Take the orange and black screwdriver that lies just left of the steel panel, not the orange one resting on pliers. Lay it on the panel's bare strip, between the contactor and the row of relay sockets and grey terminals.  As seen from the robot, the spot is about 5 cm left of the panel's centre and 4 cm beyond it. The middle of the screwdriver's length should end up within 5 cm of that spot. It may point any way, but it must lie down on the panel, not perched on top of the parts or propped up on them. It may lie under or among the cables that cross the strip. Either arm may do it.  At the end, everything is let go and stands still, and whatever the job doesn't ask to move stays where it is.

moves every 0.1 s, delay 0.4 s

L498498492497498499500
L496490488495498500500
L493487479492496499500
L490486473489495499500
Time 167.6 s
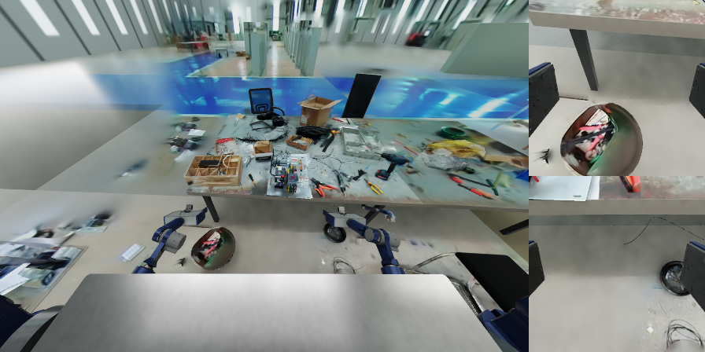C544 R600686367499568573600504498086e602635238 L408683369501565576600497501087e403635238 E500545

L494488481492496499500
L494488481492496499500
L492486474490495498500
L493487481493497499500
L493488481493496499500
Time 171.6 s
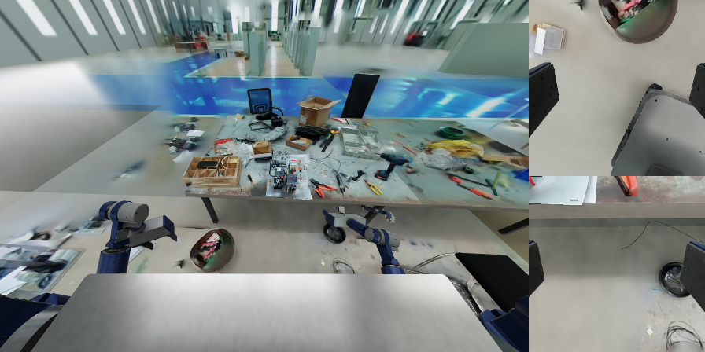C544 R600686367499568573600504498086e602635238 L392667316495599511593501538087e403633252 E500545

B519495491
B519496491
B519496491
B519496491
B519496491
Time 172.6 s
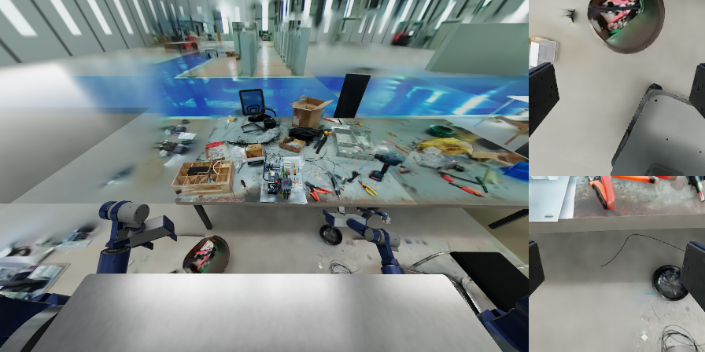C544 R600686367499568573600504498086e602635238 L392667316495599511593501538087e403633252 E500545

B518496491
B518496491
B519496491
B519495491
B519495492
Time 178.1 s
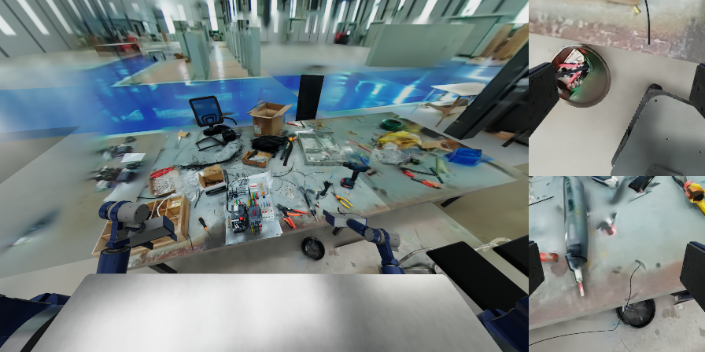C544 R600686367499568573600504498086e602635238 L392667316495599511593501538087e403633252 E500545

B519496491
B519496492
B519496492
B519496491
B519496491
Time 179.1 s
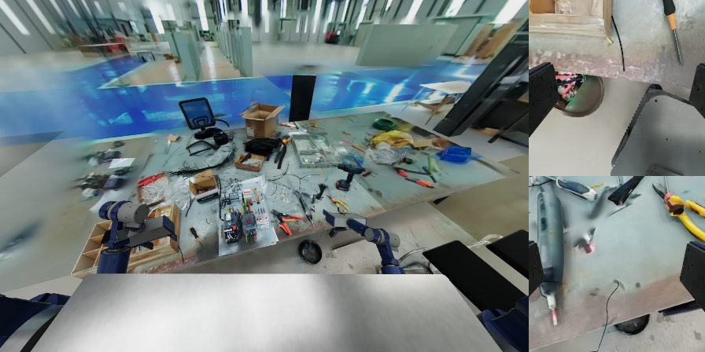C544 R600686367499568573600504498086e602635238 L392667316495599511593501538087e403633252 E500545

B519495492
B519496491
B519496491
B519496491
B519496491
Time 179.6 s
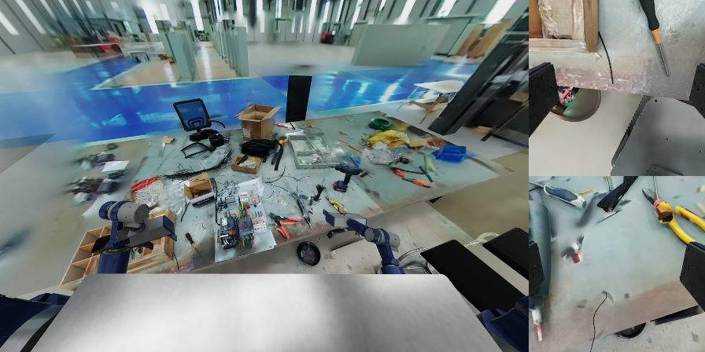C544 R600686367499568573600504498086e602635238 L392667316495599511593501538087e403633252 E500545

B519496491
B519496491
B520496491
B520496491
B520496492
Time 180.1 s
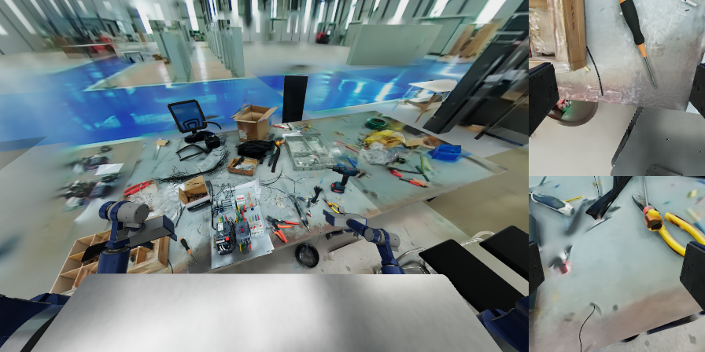C544 R600686367499568573600504498086e602635238 L392667316495599511593501538087e403633252 E500545

B519496492
B519496491
B519496491
B519496491
B519496491
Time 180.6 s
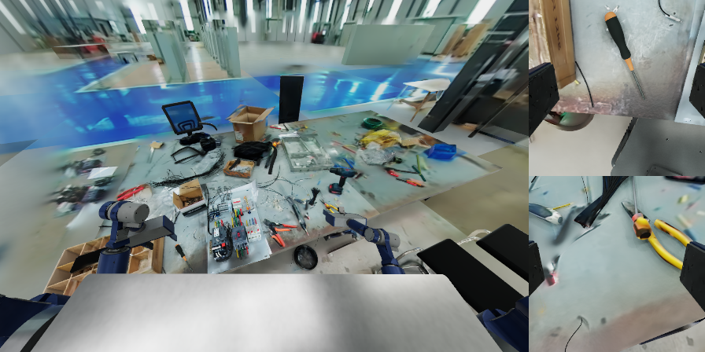C544 R600686367499568573600504498086e602635238 L392667316495599511593501538087e403633252 E500545

B519496492
B519496491
B519496491
B519496491
B519496491
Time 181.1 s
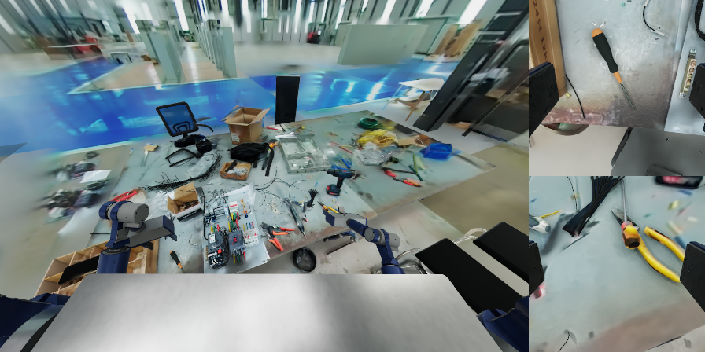C544 R600686367499568573600504498086e602635238 L392667316495599511593501538087e403633252 E500545

B519496492
B515497494
B510498496
B505499498
hold
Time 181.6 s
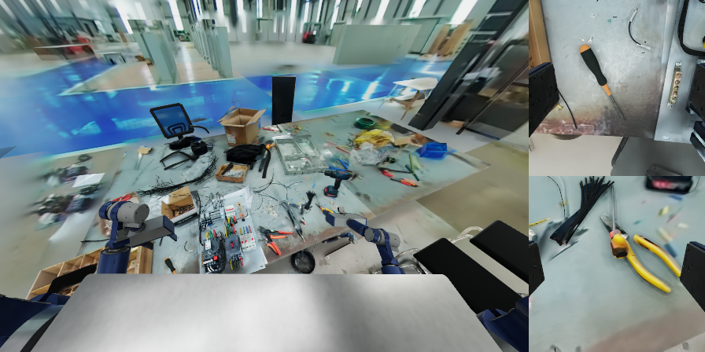C544 R600686367499568573600504498086e602635238 L392667316495599511593501538087e403633251 E500545

hold
hold
L496506499499496500500
L493511497498493500500
L489519495496489501492
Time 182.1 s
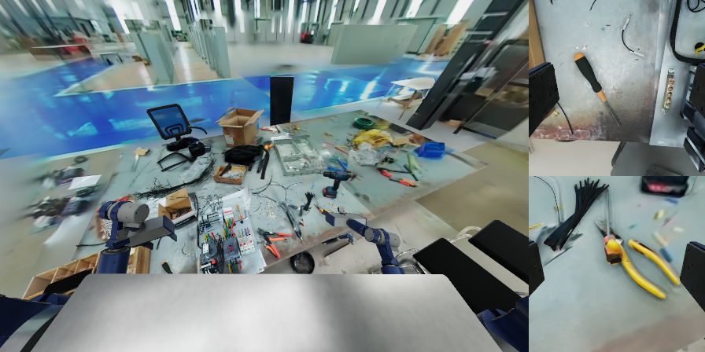C544 R600686367499568573600504498086e602635238 L392667316495599511593501538087e403634252 E500545

L485524493494486501492
L484526492493485501491
L484526493494485501494
L484526493494485501492
L484525492494485501493
L485527493495487501491
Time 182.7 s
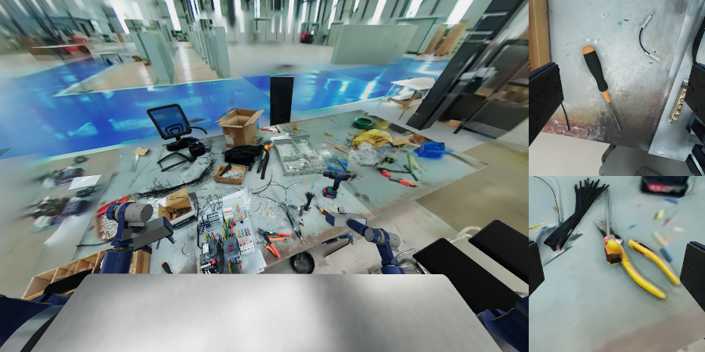C544 R600686367499568573600504498086e602635238 L386676313492600502583506555077e404634251 E500545

L487528494496489500493
L491521495497492500500
L495517497498496500491
L498517498499499500492
L499515498
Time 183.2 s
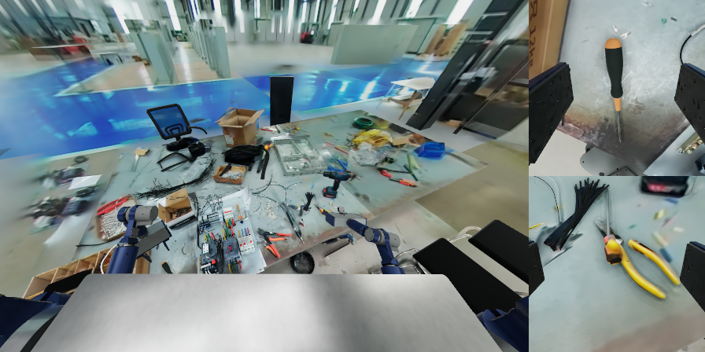C544 R600686367499568573600504498086e602635238 L378690309491599490566513574065e405633252 E500545

L499512499
L499509499
L499507499
L499506499
L500505499
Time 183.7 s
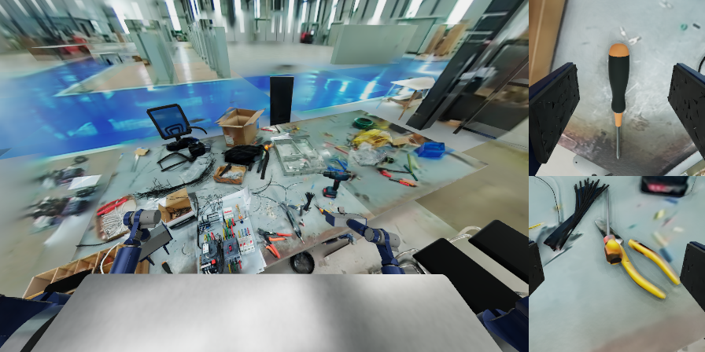C544 R600686367499568573600504498086e602635238 L376698309491599489564514576058e405633251 E500545

L500505499
L499505499
L499505499
L500503500
hold
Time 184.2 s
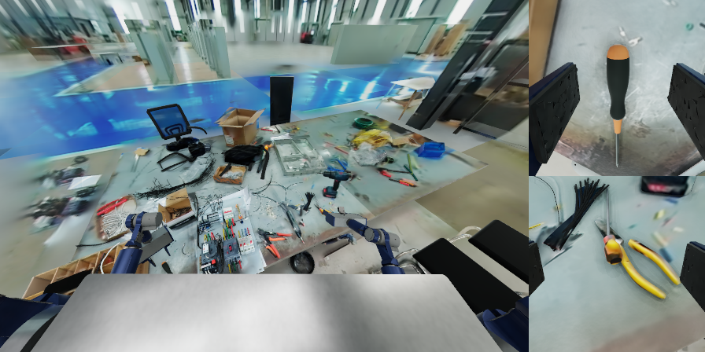C544 R600686367499568573600504498086e602635238 L376701308491599489564514576058e405634250 E500545

hold
hold
hold
L500505498
L499510496
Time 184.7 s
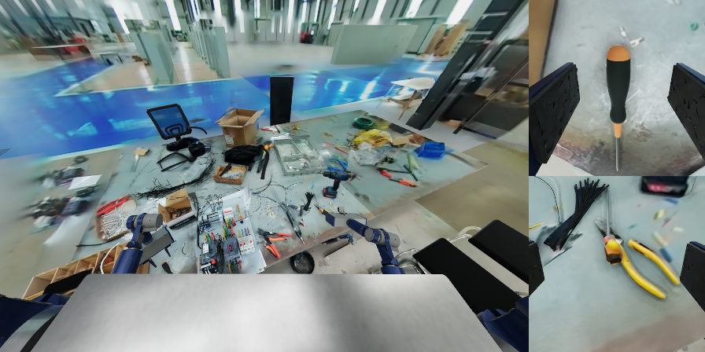C544 R600686367499568573600504498086e602635238 L376702308491599488564514576058e405634250 E500545

L499516494500500501487
L499518494500500501487
L499513495500500500494
L499511498500500500488
L499511499500500500489
L499510499500500500495
L499508499
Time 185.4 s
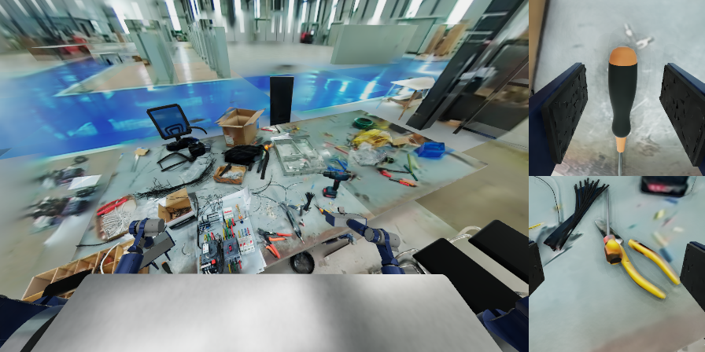C544 R600686367499568573600504498086e602635238 L375709306491599489564515576046e405634247 E500545

L499507499
L500504499
L500503499500500500492
L500504499500500500492
L499505499
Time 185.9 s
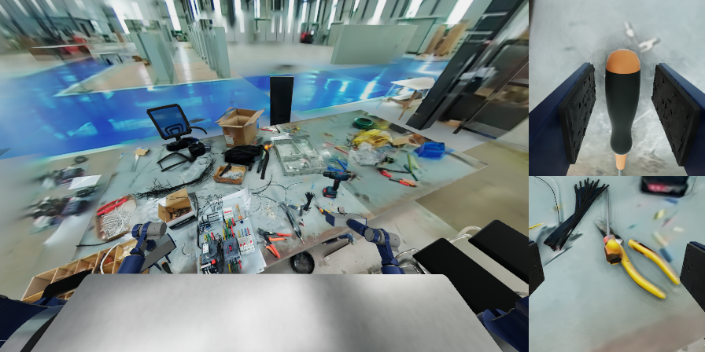C544 R600686367499568573600504498086e602635238 L375714305491599489564515576036e405634247 E500545

L499505500
L500504500
L500502500500500500471
L500500500500500500471
L500500500500500500478
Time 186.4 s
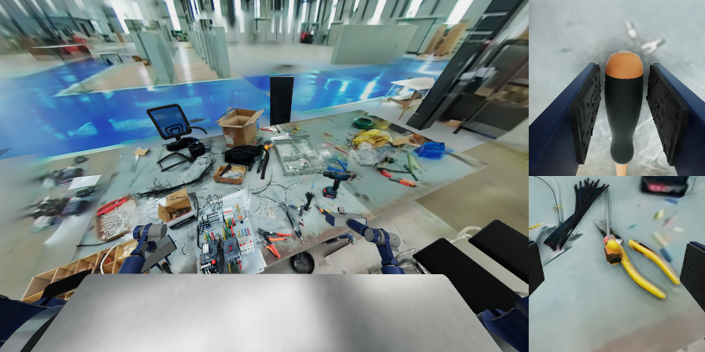C544 R600686367499568573600504498086e602635238 L375716305491599489564515576029e405634246 E500545

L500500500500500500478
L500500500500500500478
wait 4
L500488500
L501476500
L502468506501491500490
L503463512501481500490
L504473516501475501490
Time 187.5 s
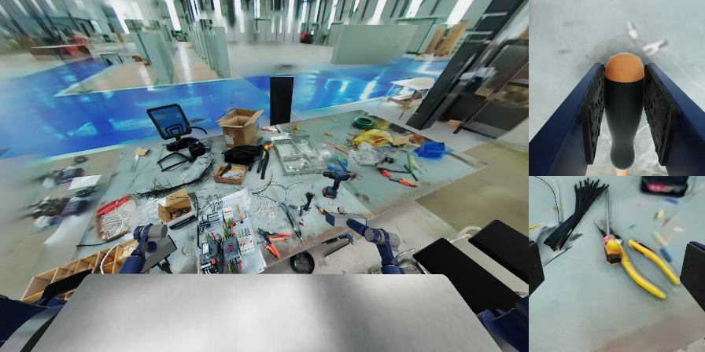C544 R600686367499568573600504498086e602635238 L375716304491599488563515576023e405634248 E500545

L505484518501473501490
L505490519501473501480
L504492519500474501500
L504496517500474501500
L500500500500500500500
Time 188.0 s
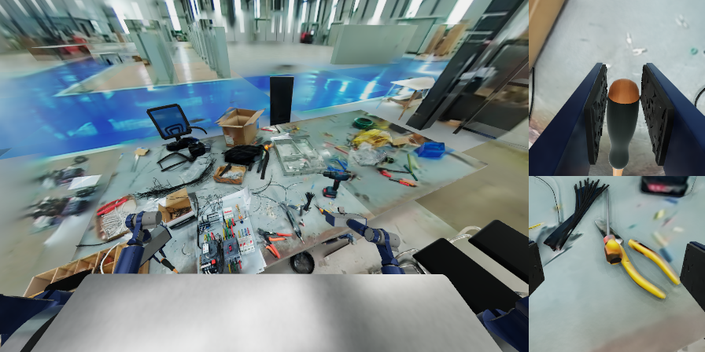C544 R600686367499568573600504498086e602635238 L376701310493599487534514593000e409633255 E500545

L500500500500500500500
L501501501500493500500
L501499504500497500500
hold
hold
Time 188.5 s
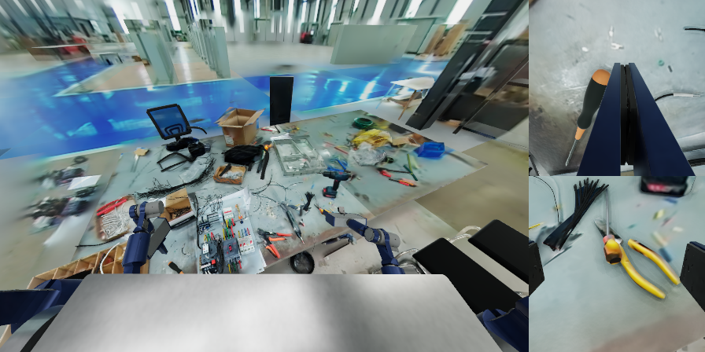C544 R600686367499568573600504498086e602635238 L378700314496599485507515599000e413630264 E500545

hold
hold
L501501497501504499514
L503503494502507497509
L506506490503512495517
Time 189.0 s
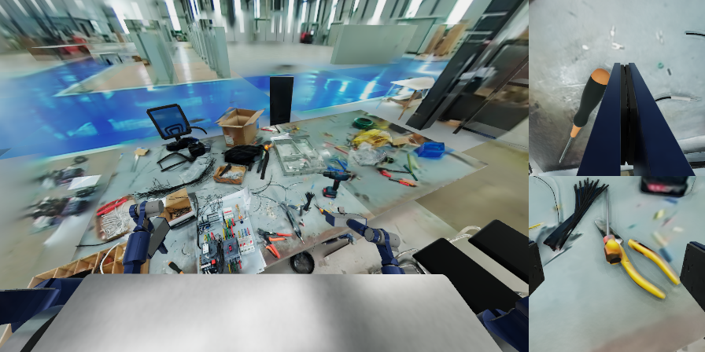C544 R600686367499568573600504498086e602635238 L377699316496599485504515599000e413630263 E500545

L507508487503516494514
L507508486503515494521
L505506488503512495516
L505505491502510496505
L503503495501506498500
L502502496501504498517
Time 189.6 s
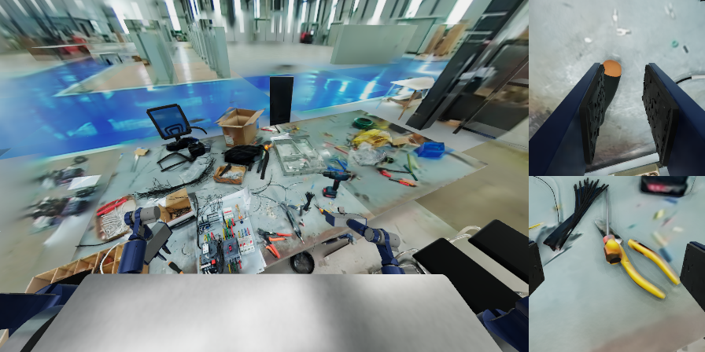C544 R600686367499568573600504498086e602635238 L381702311502599490527509596035e413632257 E500545

L502502496501505498517
L503503495501505498505
L502503496501505498500
L502502496501505498500
L502502496501505498500
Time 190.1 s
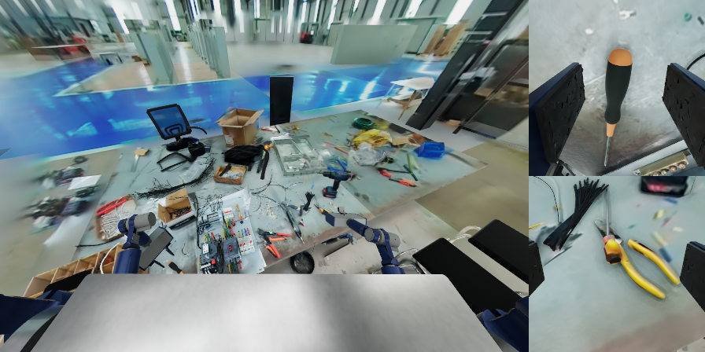C544 R600686367499568573600504498086e602635238 L382704308507599492539504592056e411633251 E500545

L502502496500504499500
L501501498
hold
hold
hold
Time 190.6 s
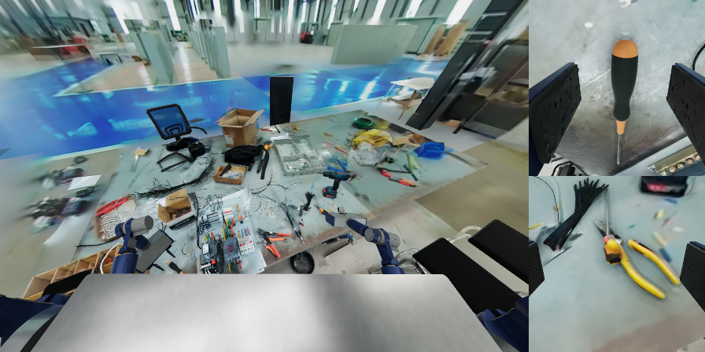C544 R600686367499568573600504498086e602635238 L383705305509599493547502588056e410634249 E500545

L500504501501500499495
L500508502501501499495
L500514502500501500489
L500517501500501500491
L500511501
L501509500500501500490
L501510499500500500490
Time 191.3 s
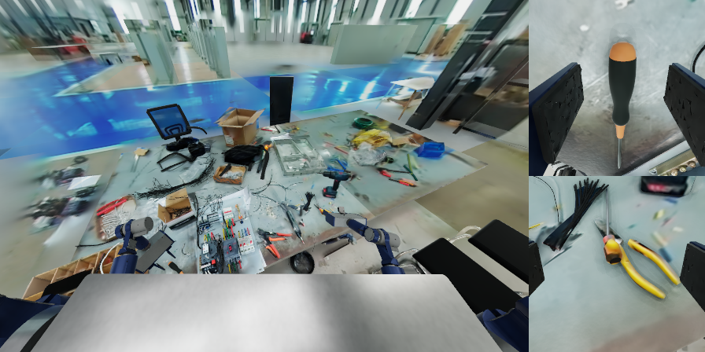C544 R600686367499568573600504498086e602635238 L383708306510599494548500588047e410634248 E500545

L501509499
L501507500
L501505500
L501504500500500500492
L501505500500500500492
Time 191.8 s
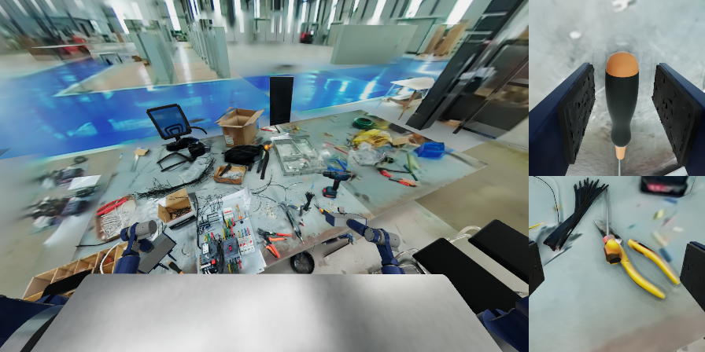C544 R600686367499568573600504498086e602635238 L383714306509599495549500587037e409634248 E500545

L501505499
L500505499
L500504500
L500502500500500500471
L500500500500500500471
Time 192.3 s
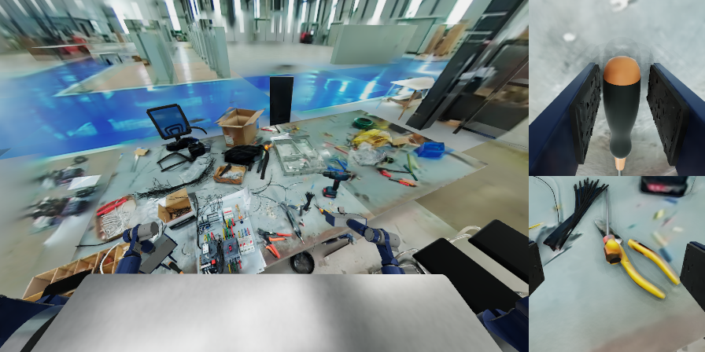C544 R600686367499568573600504498086e602635238 L383716306509599495549500587030e409634248 E500545

L501500500500500500478
L501500500500500500478
L500500500500500500478
hold
hold
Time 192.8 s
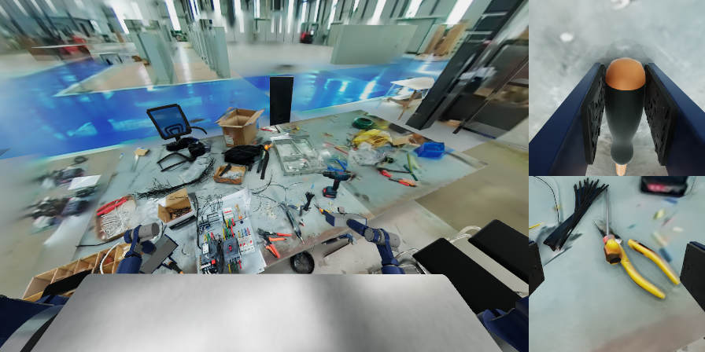C544 R600686367499568573600504498086e602635238 L384717306509599494549500587023e409634248 E500545

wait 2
L500490499
L500481499
L498473502499495501490
L496468504498489502490
L495477508499484502490
L495487509499482502490
L495491509498482501490
L495492509498482501490
L495494509498482502490
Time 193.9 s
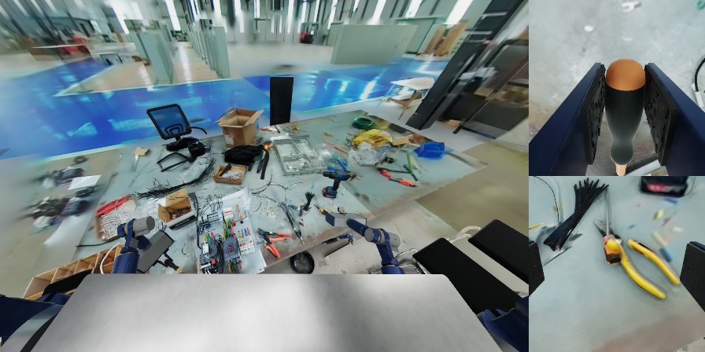C544 R600686367499568573600504498086e602635238 L382705308508600494536503593023e411633251 E500545

L496496509498482502490
L496498510498482501490
L497499510498483501490
L497499510497482501490
L498500510497482501490
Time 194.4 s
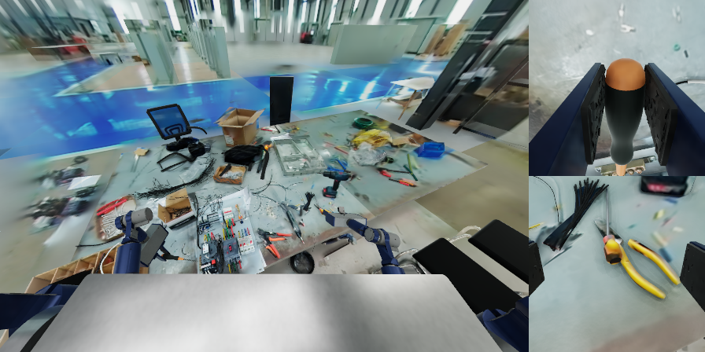C544 R600686367499568573600504498086e602635238 L379702312507599493502507600023e414631259 E500545

L500502510497484503490
L503503509497487504490
L504503508498490503490
L502503506498492502490
L502502504498493502490
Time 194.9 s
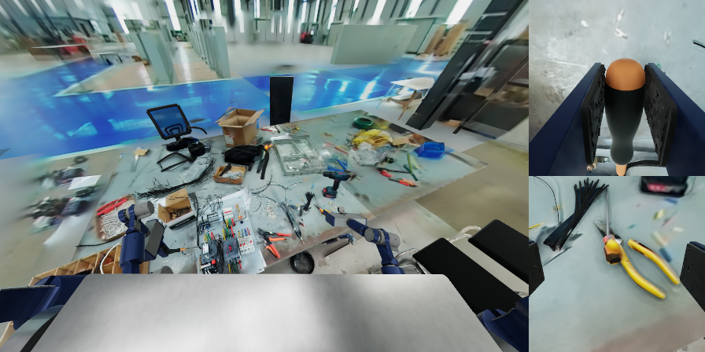C544 R600686367499568573600504498086e602635238 L378702316507599489469512594023e415628267 E500545

L502502504498494502490
L502502504499495502490
L502502504499495502490
L502502504499495502490
L501501502499497501490
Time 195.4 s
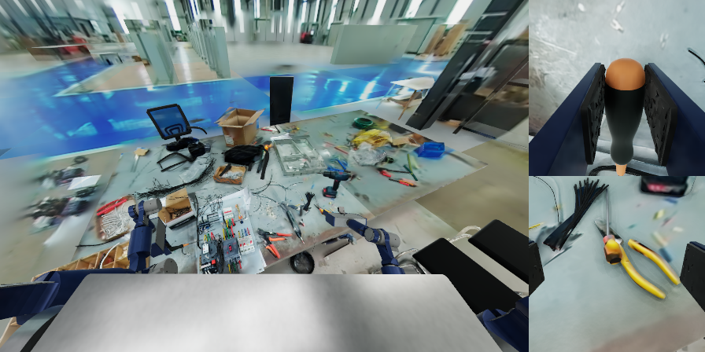C544 R600686367499568573600504498086e602635238 L380704319504599486454515588023e417626271 E500545

L500500501
hold
hold
hold
hold
